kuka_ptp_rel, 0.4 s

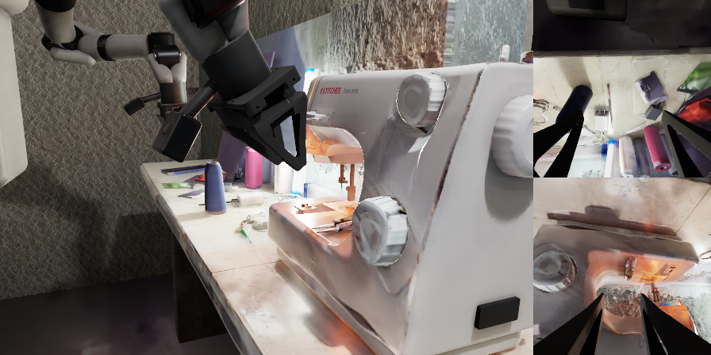R joints -86 74 -112 -94 -88 -11 2, 380 -359 191, 53 11 -84, -20 98 1, 39. L joints -7 72 -17 -141 -39 -44 -87, 317 184 151, 7 6 -100, -7 100 5, 89. Camera 225 -769 256, 30 93 -20, 95 -31 0

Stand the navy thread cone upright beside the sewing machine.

R: GRIP(39.9)
L: PTP_REL {A1 -3.29, A2 -2.50, A3 -13.48, A4 -1.71, A5 -20.90, A6 7.74, A7 7.04}
